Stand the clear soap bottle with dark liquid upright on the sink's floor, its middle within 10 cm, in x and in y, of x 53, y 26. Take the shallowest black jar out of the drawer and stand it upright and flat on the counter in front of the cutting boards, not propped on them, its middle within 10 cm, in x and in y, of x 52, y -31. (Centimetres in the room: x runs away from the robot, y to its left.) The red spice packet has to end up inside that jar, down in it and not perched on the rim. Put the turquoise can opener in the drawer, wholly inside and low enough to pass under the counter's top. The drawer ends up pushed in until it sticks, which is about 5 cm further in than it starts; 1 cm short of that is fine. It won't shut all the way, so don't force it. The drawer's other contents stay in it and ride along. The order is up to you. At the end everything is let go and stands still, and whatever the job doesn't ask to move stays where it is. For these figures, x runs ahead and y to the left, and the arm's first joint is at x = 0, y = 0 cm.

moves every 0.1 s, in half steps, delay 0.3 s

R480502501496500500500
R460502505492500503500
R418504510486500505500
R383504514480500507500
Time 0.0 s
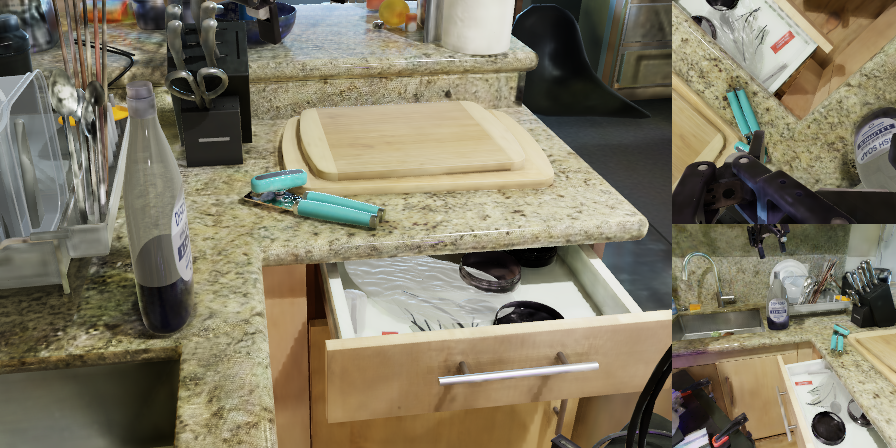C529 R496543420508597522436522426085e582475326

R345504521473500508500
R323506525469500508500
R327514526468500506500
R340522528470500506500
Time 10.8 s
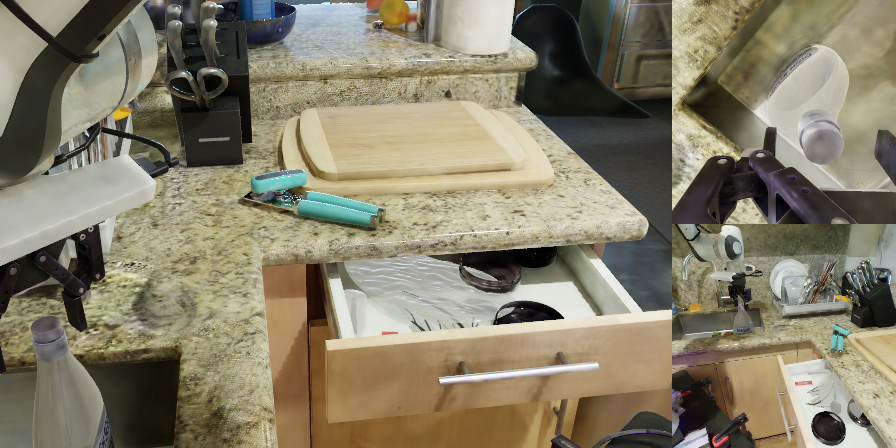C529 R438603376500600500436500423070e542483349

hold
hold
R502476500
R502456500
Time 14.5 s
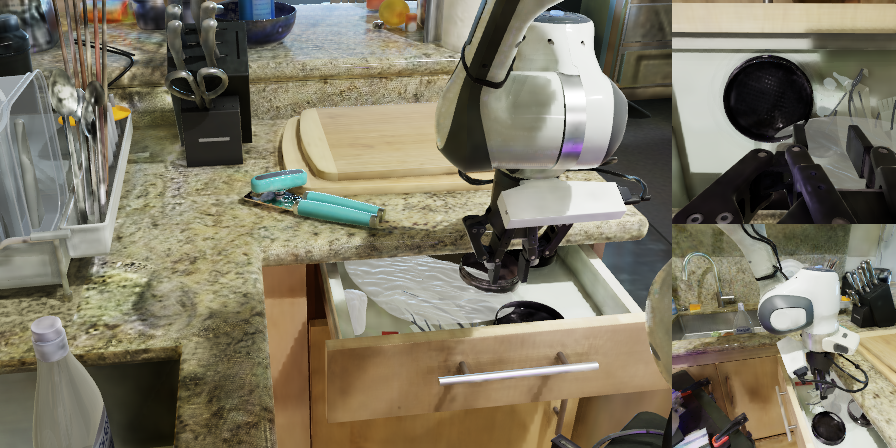C529 R559634452499599511401500486032e565483369

R509496511506500504500
R507494508506500504500
R506496506506500504500
R506496502506500502500
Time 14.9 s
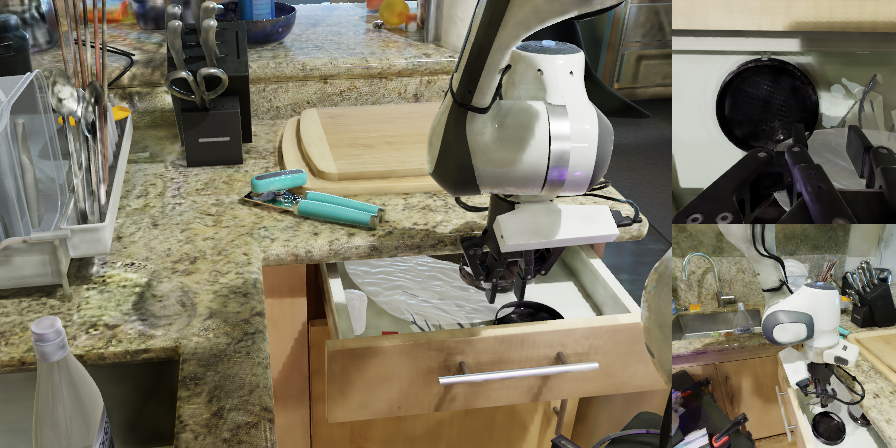C529 R559640453499599511401501485032e563487376

R506498500
R504500494
R501500492
R499500492
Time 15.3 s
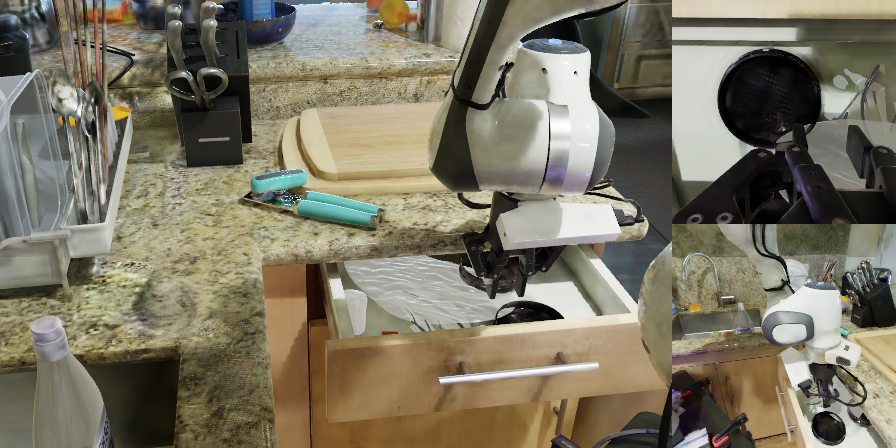C529 R559639455498599513401500485032e564487376

R500498496
R500496498
R500496500
R498496500
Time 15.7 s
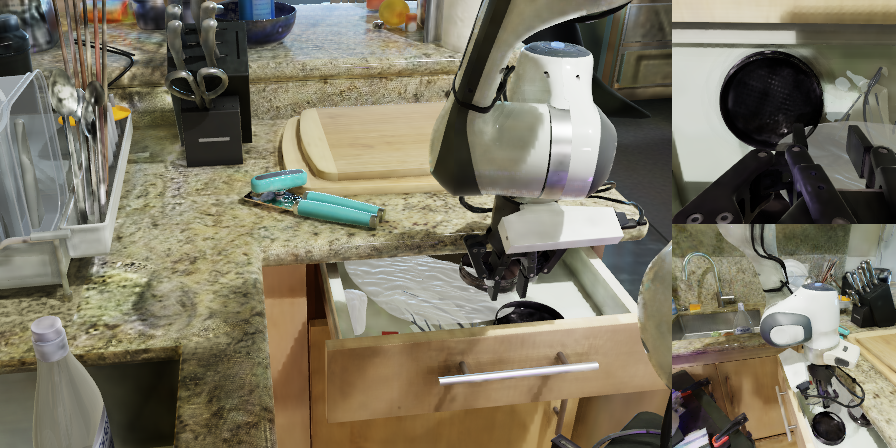C529 R560640454498599514401500485032e564487376

R498496500
R500496500
hold
hold
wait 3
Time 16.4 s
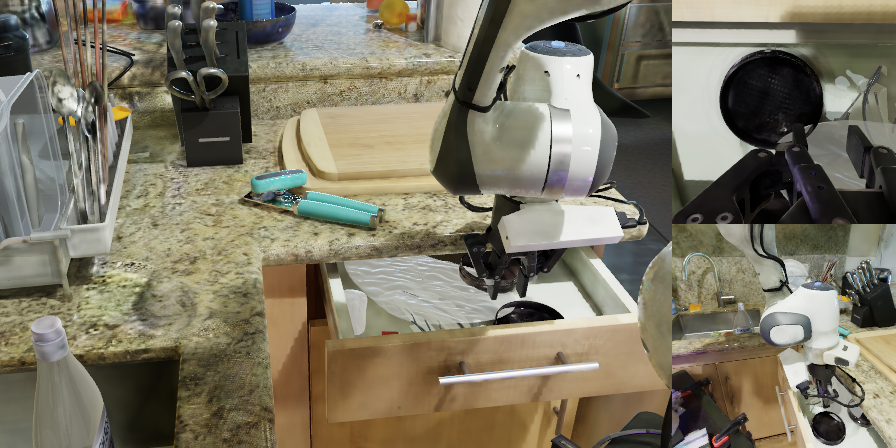C529 R560639454498599514401500485032e564487376

R498520498
R496538500
R496560502
R498578506
R503578508
R503572512
R501560518
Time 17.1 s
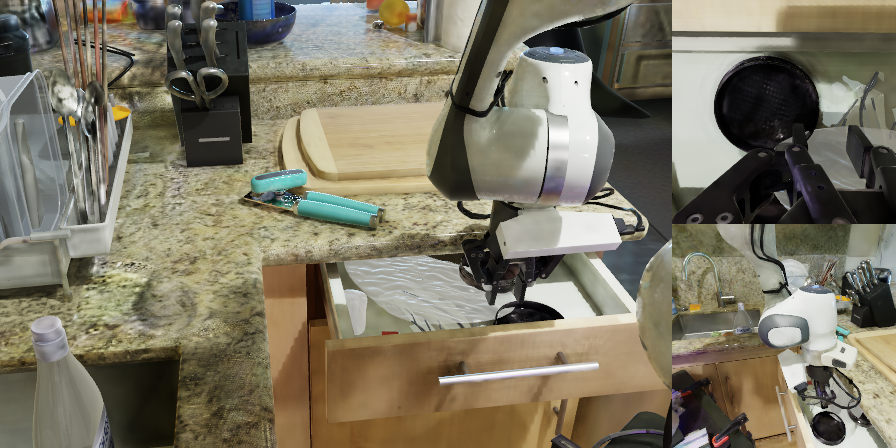C529 R559642453498599514401500485032e564488377

R498550522
R496540522
R495534520
R495532520
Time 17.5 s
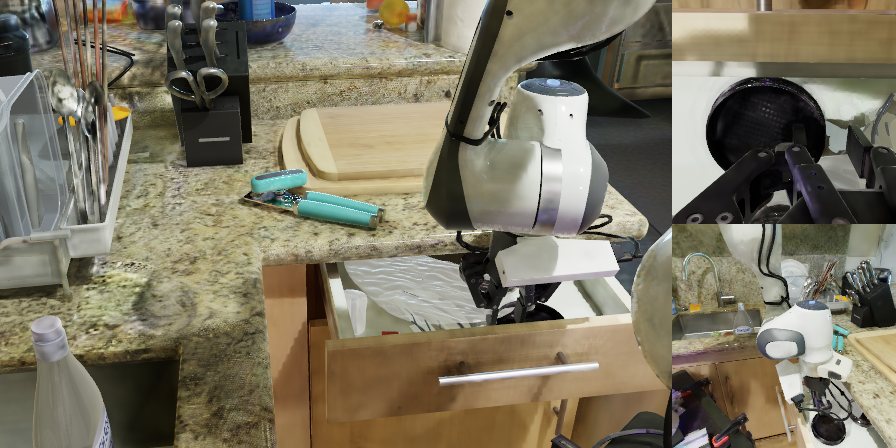C529 R560650451499599513401501485032e563492383

R497530518
R497532518
R497532516
R497528516
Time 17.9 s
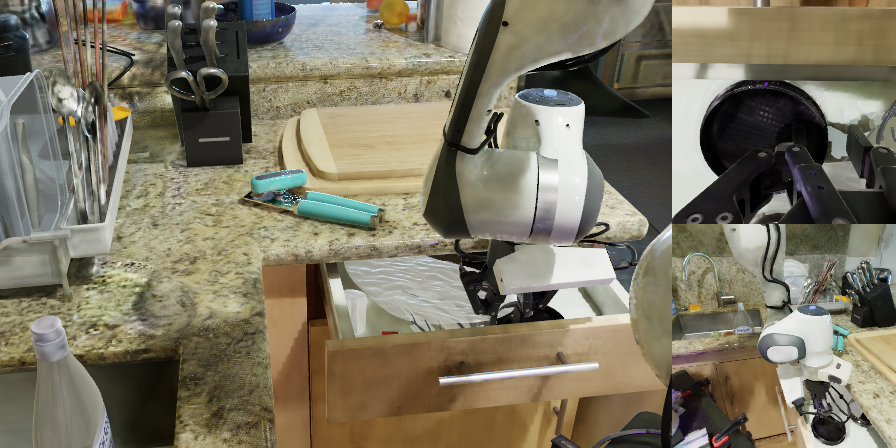C529 R560652452499599513401501485032e563494386

R497524516
R497522516
R497520516
R499518514
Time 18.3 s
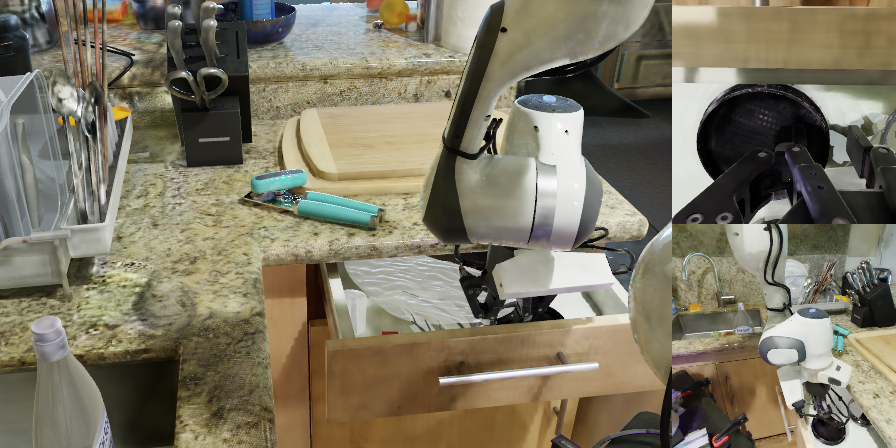C529 R560654452499599513401501485032e563495387

R499514510
R500512504
R500512502
R500512500
